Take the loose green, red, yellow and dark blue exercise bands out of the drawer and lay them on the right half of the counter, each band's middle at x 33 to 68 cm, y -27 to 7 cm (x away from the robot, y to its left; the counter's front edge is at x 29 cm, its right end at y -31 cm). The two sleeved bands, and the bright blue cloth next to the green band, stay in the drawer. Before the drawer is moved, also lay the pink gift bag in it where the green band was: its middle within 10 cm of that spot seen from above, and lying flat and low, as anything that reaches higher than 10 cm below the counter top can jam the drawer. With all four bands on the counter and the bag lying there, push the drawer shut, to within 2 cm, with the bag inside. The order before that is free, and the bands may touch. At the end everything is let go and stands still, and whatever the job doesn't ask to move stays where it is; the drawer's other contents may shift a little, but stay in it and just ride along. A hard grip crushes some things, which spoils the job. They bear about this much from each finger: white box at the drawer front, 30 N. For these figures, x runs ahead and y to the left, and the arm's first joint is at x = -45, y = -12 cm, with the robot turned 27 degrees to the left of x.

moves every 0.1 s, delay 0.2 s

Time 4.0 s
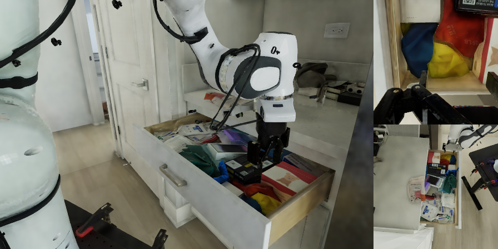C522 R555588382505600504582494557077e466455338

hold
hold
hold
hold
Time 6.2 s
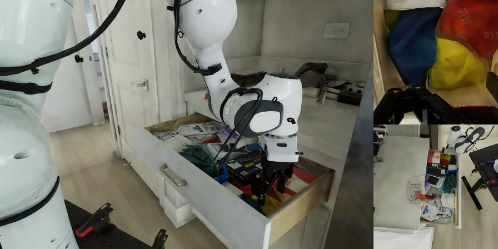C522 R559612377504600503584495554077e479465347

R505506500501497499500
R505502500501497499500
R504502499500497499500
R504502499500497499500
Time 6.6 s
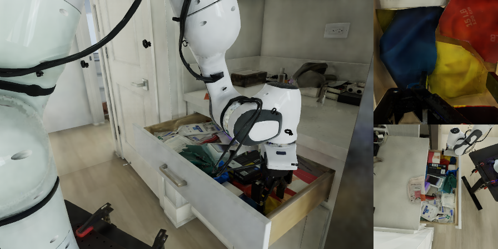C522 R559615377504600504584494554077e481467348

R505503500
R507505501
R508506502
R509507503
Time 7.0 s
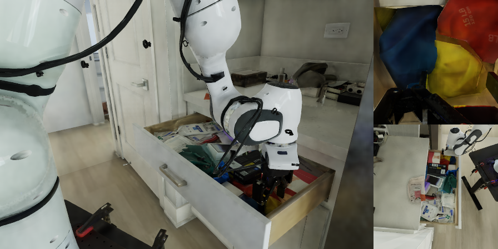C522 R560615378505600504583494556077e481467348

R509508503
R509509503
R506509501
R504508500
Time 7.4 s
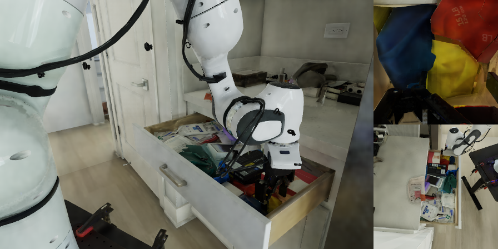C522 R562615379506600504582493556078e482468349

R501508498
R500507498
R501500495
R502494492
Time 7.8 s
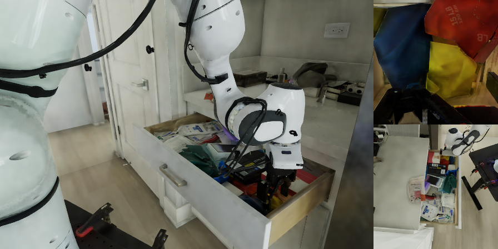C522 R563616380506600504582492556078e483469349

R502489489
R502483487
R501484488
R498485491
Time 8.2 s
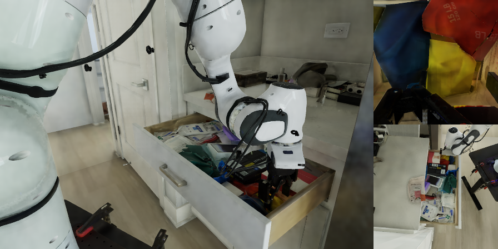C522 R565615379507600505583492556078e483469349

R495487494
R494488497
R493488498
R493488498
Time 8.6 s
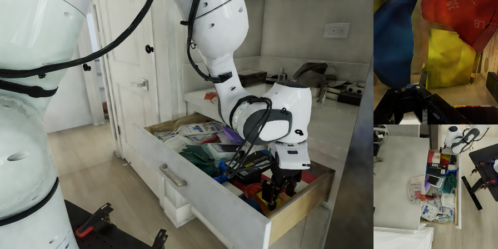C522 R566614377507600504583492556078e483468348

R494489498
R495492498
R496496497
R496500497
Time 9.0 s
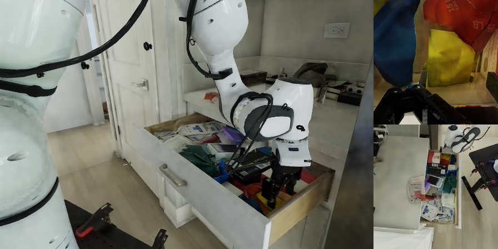C522 R565611377505600505583493556078e482467347

R496502498
R498502499
hold
hold
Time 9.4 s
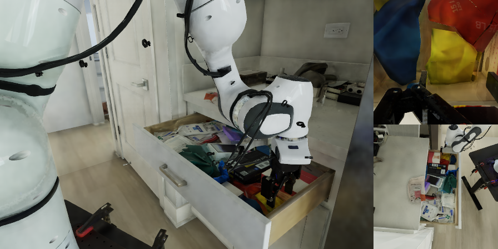C522 R564611377504600504582494557078e481467347

R502500500
R502500500
hold
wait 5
R500509500
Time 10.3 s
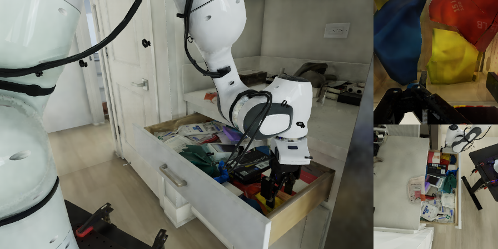C522 R564611376505600504582494556078e481467347

R500517500
R499518500
R500522500
R501522501
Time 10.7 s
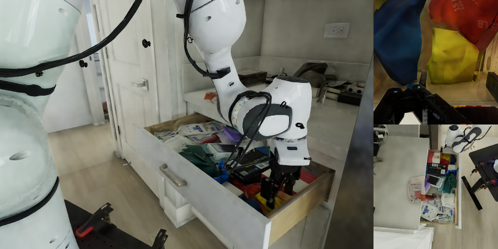C522 R564613376505600503582494556078e482467348

R501522502
R502520502
R502516502
R502515502
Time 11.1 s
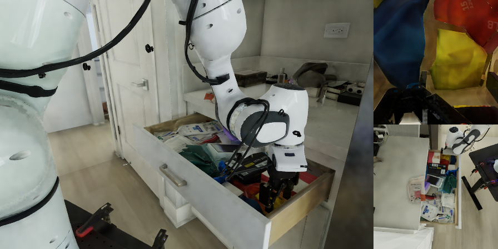C522 R564616376506600502582493557078e483469349

R502513502
R502513502
R502512502
R499507501502501501460
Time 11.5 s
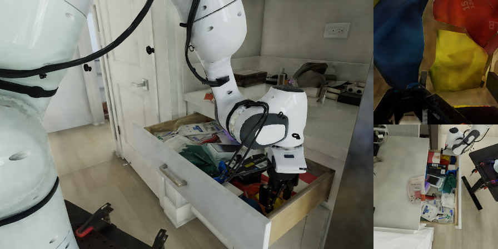C522 R564617376506600503582493557078e484469349

R496502500501500501460
R495500500501500501460
R496499500501499501460
R496499500501499501460
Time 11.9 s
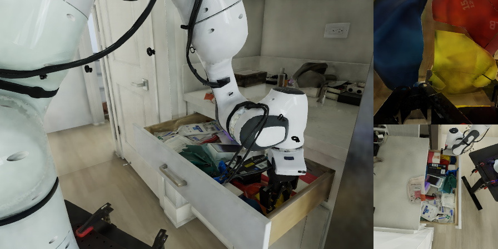C522 R564618376506600503583493556053e484469349

R496501500501499501460
R496505500500499502460
R495506499500499502460
R495506499500499502460
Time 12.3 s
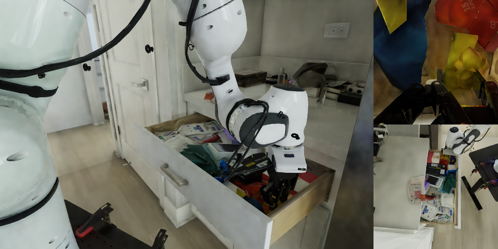C522 R564616376507600504583492556041e483469348

R495506499500499502460
R495506499
R496506499
R496506499
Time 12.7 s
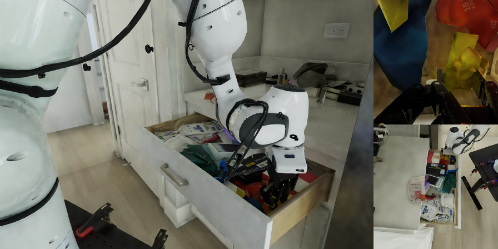C522 R564616376507600504583492556041e483469348

R496506499
R496505499
R496505499
R496505499
R495495500
R494484501
R494466502
R493449503
R494430504
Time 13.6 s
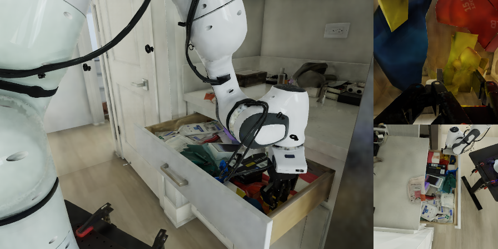C522 R564616376506600505583493556041e482467347

R495415503
R495430500
R495428500
R495428500
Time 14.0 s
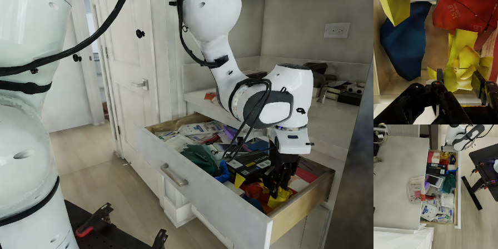C522 R564600378504600505582493557041e475462344

R499424506
R504418512
R505436510498502499490
R504456504498502498490
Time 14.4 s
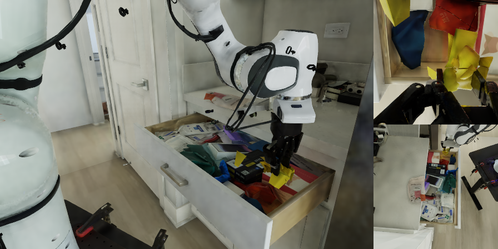C522 R564580382504600506581493558041e467456338

R502476497497502499490
R501486493497502499490
R501488493497502499490
R502488494497502499490
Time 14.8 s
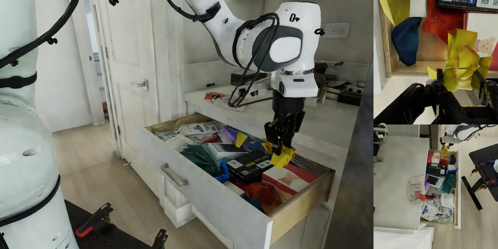C522 R564574383504600507581493558041e464454336

R501488496498502499490
R500489499
R500492500
R499496500
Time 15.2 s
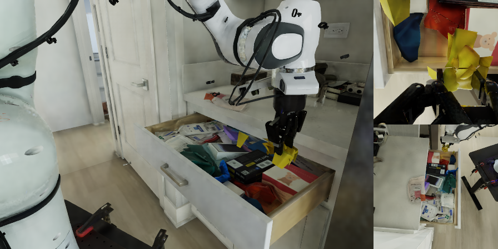C522 R564572382505600504582494556041e464454336

hold
hold
R500502500
R500502500
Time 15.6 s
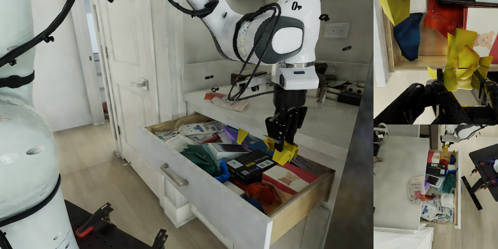C522 R564571382505600504583493556040e463453336

R500502500
R500502500
R500502500
R500502500
R500502500
R500502500
R515487510500500497490
R531472521501499494490
R545458531501499491490
R553452536501500490490
R553461535501500491490
R551473532500500493490
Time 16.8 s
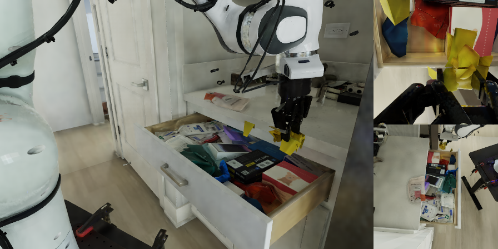C522 R573561388513599506581486557040e464454337

R550484530500500494490
R538493523499500496490
R539499523499500496490
R542502525500501496490
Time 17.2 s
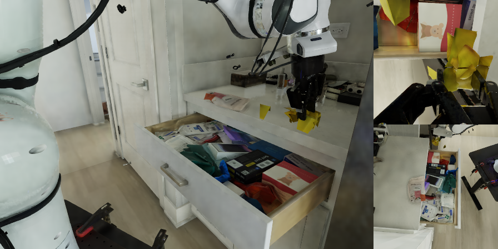C522 R585553396520598507579479557040e468457341

R547503528500501496490
R540503524501501497490
R542504524501500497490
R544504525502500497490
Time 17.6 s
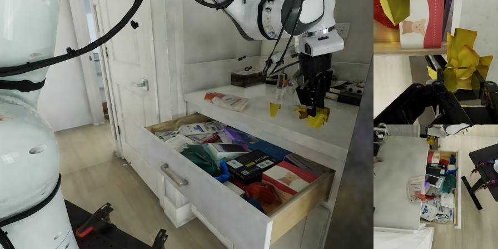C522 R595553402525597506578476558040e474462347

R548504529503500497490
R539504525503500498490
R540505527503500498490
R543505529503500498490
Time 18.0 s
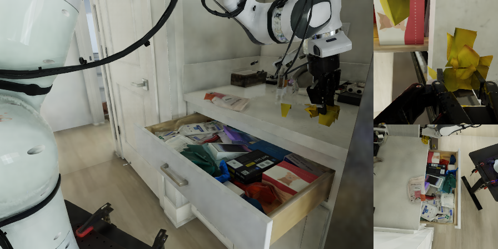C522 R605554407529596505577473558040e480469352

R547505532504500497490
R540504527504500498490
R539510526504500498490
R537513525504500498490
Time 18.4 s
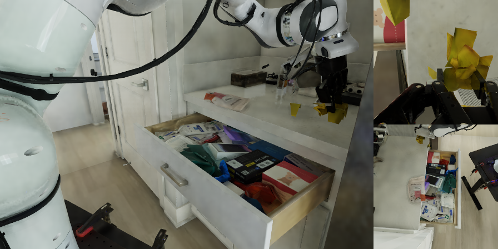C522 R615555412533594505576470558040e487477356

R536513525504500498490
R532513523504500499490
R524515518504500500490
R517515514504500500490
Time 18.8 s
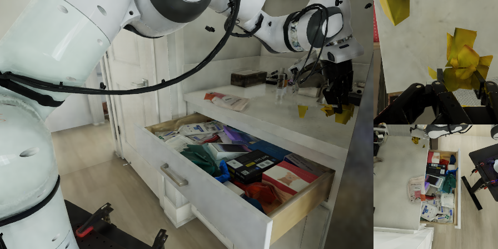C522 R623558417535593505575469558040e493486360

R512515511504500501490
R508513509505500501490
R507511508505500501490
R505511508505500501490
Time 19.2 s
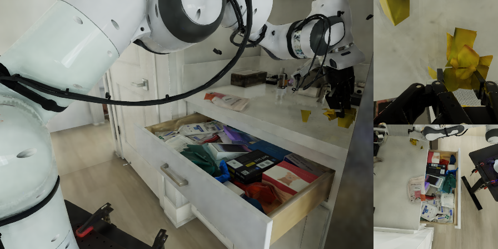C522 R626562418536593505575468558040e496492361

R504513510505500501490
R504514510505500501490
R504513511505500501490
R504511511505500501490
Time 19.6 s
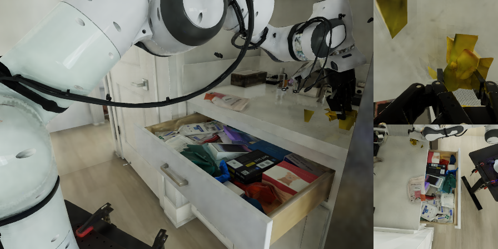C522 R627564418536593504575469558040e497494361

R504509511505500500530
R504508510505500500530
R504508510505500500530
R504507510505500500523
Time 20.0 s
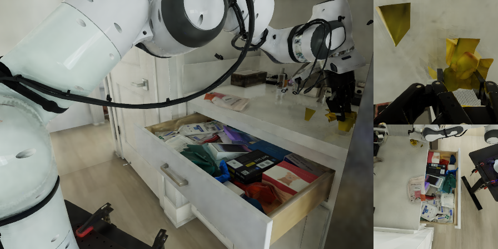C522 R626565418535593504575469558047e497494361

R505505508504499500514
R505501504503499500505
R505498501
R503497500
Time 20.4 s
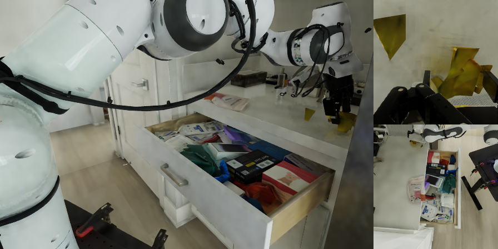C522 R627567421535593507576467557070e497496361

R501498500
hold
R498501500
R498501500
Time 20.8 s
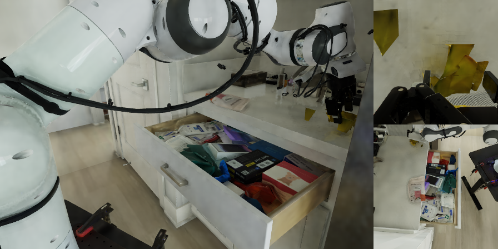C522 R628566421535593509575466556070e498497361

R498501499
hold
hold
hold
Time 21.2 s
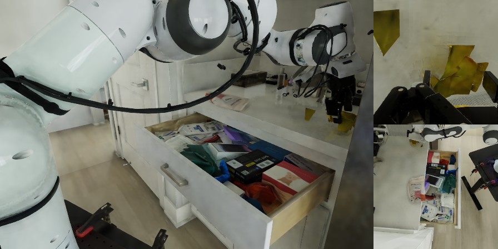C522 R628566421535593509575466557070e498497361

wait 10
R492476497
R485453493
R477435489
R469425485
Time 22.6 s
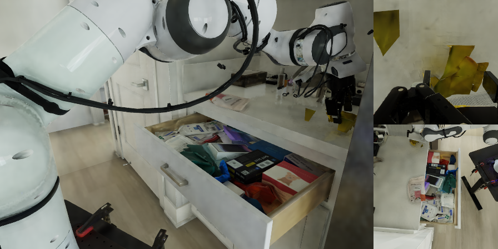C522 R628564421536593509575466557070e497493360

R458445482497492501500
R451469480495484501500
R445493478493478501500
R444505478493475500500
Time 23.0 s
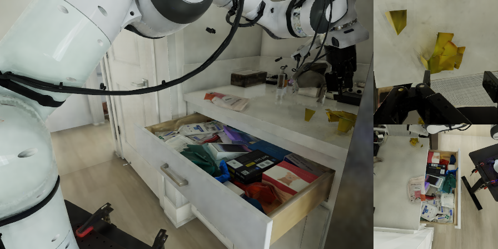C522 R620544419535593511571466562070e490481357

R456507483494481499500
R455505483494480498500
R454502484494478497500
R463500487496483497500
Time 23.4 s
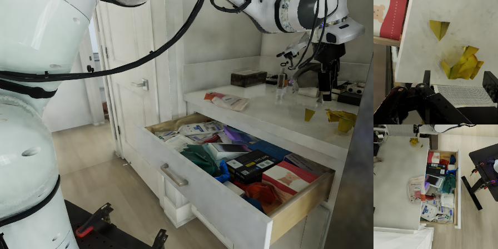C522 R607546414530594513557471577070e482469352

R460499486496481497500
R458498484495479497500
R467498487496483497500
R464498485495481496500
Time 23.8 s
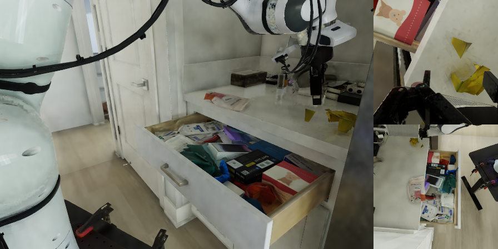C522 R596548412527595516541474587070e475463347

R461498484495479496500
R469498486496483496500
R466499485496481496500
R464500484495478496500
